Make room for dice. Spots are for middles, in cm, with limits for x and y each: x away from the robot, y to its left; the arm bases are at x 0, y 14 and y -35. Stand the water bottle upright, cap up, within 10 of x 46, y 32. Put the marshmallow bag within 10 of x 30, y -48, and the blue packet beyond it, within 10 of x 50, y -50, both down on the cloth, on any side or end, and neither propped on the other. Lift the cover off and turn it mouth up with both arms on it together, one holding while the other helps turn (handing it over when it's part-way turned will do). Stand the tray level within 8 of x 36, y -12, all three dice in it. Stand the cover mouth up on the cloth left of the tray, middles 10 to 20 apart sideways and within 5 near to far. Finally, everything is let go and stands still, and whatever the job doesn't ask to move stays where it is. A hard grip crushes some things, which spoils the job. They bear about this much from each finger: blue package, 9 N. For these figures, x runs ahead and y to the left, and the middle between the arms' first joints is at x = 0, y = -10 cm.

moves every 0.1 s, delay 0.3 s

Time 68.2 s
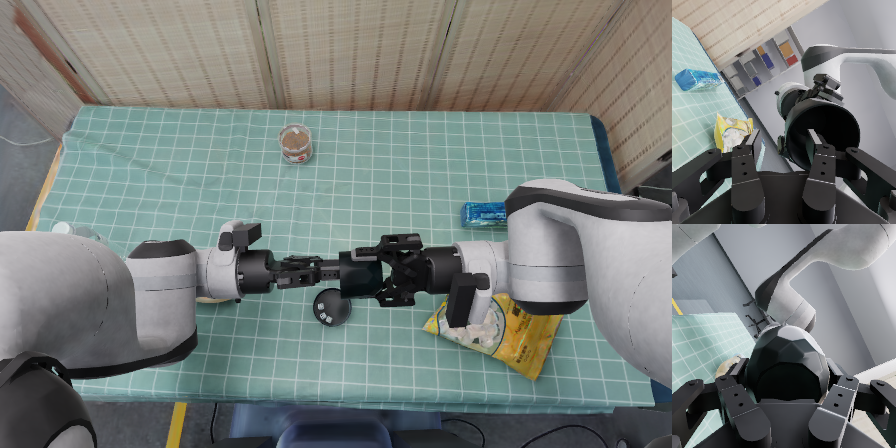C567 R504652292400500496498414550071e560552230 L501660296600496501497413450045e439558238

L510500501
L507500501
L504501501
L503501502
L503501502
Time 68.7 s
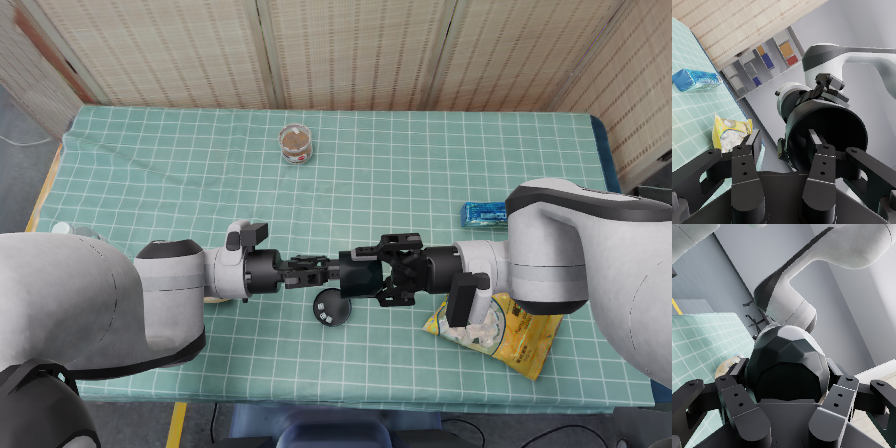C567 R504652292400500496498413550071e560552230 L504660296600496501497413450045e440558238

L503501501
L502501500500500500460
L501501500500500500460
L499501501500500500460
L499501501500500500470
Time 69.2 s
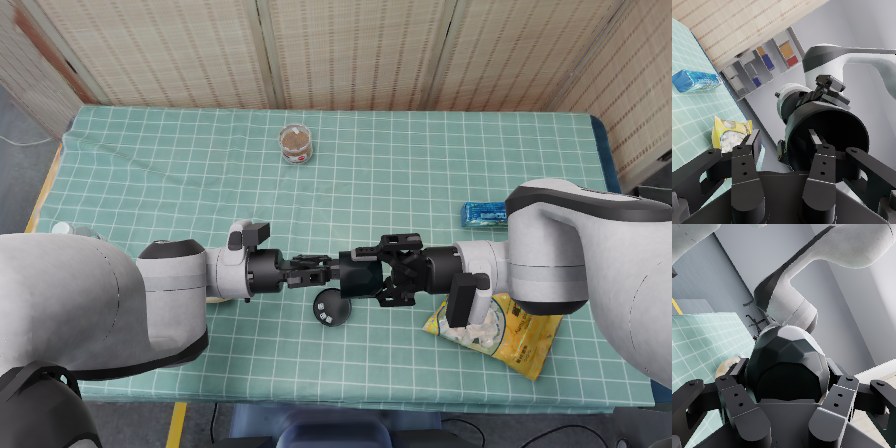C567 R504652292400500496498414550071e560552230 L505660296600496502497413450045e440558238

L498501501500500500484
R499497499 L497502502500500500494
R499497499 L497502502500500500494
R499497499 L497502502500500500494
R499497499 L497502502
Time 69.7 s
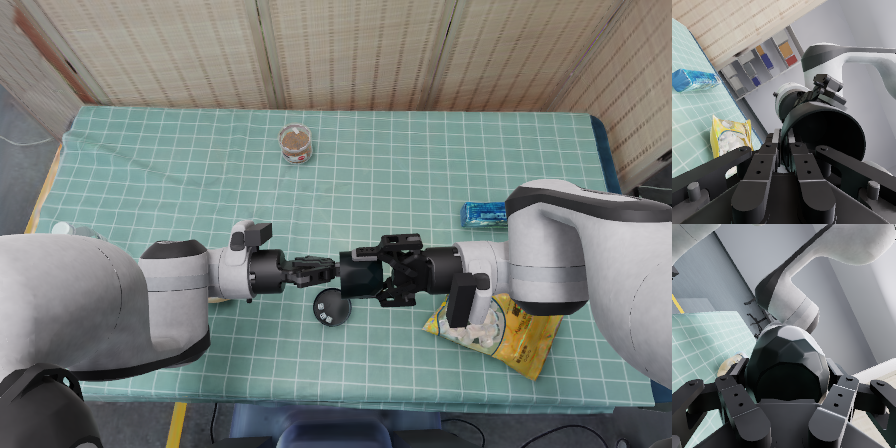C567 R505653292400501496497414551071e560552230 L506660296600495501497413450006e440558238

R499497499 L497502502
R499497499 L497502502
R499497499 L497502502
R499497499 L497502502
R499497499 L497502502
R499497499 L497502502
R499497499 L497502502
R499497499 L497502502
R499497499 L497502502
R499497499 L497502502
R499497499 L497502502
R499497499501499502514 L497502502
R499497499501499502514 L497502502
R500497499501499502514 L497502502
R501499500501500501510 L497502502
R512505502 L492501500
R522507502 L487501497
R539505503500501497500 L475506496500502506495
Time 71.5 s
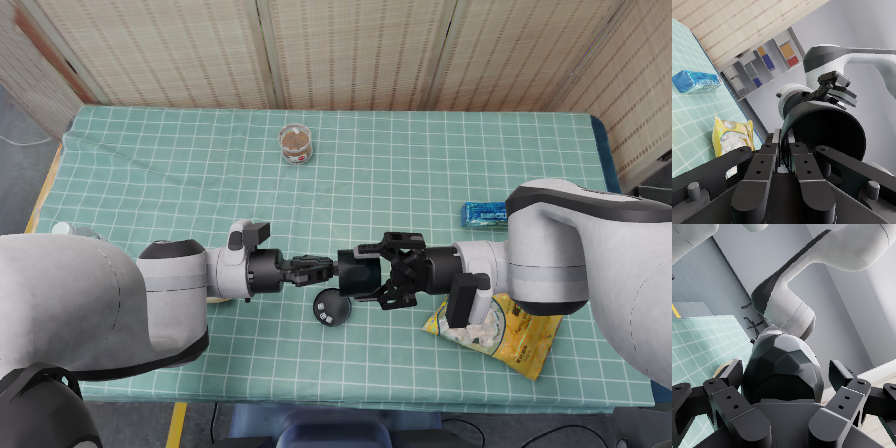C567 R504651291400498495499414550085e560552230 L505660297600496502498413450005e440558238

R551503505500501496500 L464511494500502512495
R554495507500501487500 L458517494499502523495
R551489508500501479500 L457517493499502530495
R545481508499501470500 L459514491500502535495
R541473507500502465500 L462510489501503537495
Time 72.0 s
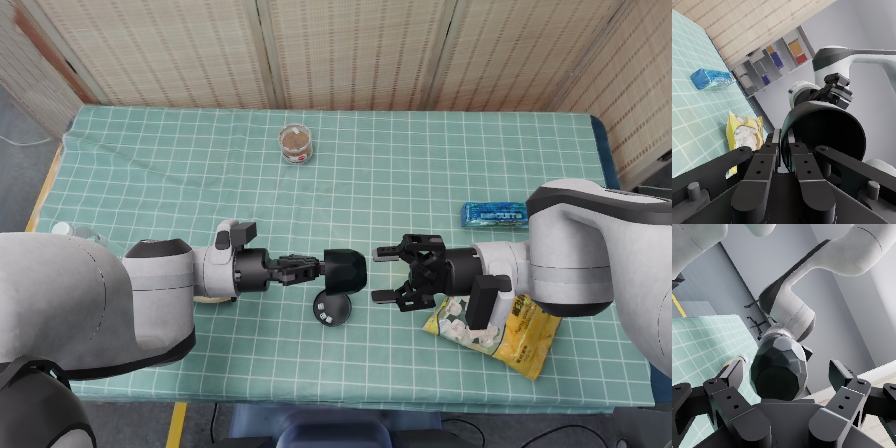C567 R514651290400501495496413549085e562551227 L497664298600504503505413451005e439557236

R535471506500503466500 L464511488501503538495
R532472505501504469500 L465513487501503538495
R526481504500504474500 L466517487501503538495
R521490504499503479500 L466519487501503538495
R515498505499503485500 L466521488501503538495
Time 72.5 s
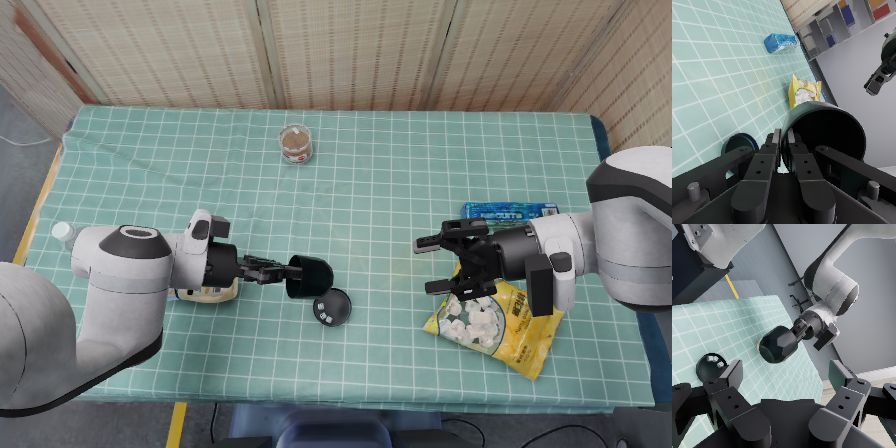C567 R530644292407536493466419547085e563548207 L480675298587549502545423454005e433551223

R511503506498503489500 L465522490501503538495
R508506507498503493500 L469519491501503535495
R506507507497503495500 L472516492501503531495
R505506507497503496500 L476515493501503527495
R505505507497503497500 L476514494501503525495
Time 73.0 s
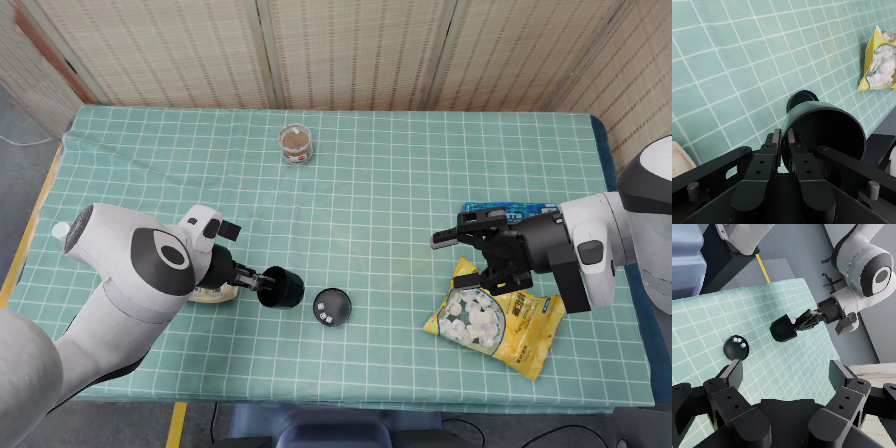C567 R536638291416554496450426545085e562548191 L464685296552586499577453456005e432549214

R504505507498503497500 L476516495501503524495
R504504506498502498500 L475518496501503523495
R502503505 L481525497500503518495
R502502504 L487532498500503513495
R501502503 L492535499500504508495
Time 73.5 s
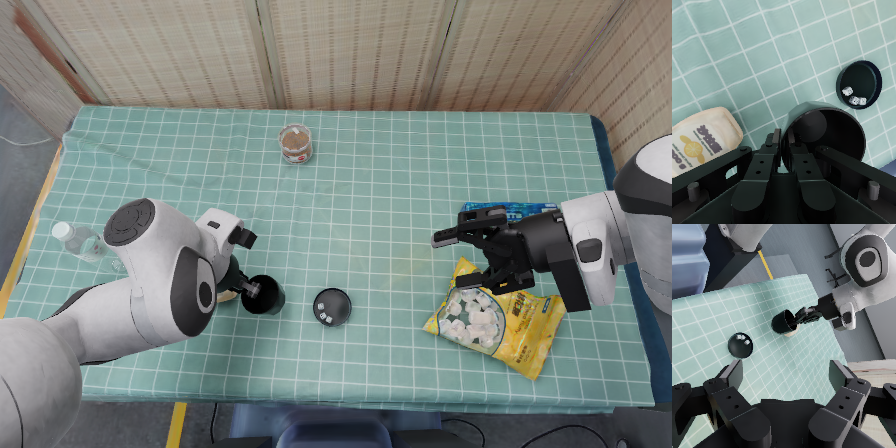C567 R537639292417556497449428547085e562548191 L455691294519598498588482456005e434549214

R501502502 L495535500499504505495
R501502502 L497528500499504504495
R500502501 L499520501499504503495
L501512503500504502495
L502506504500504501495
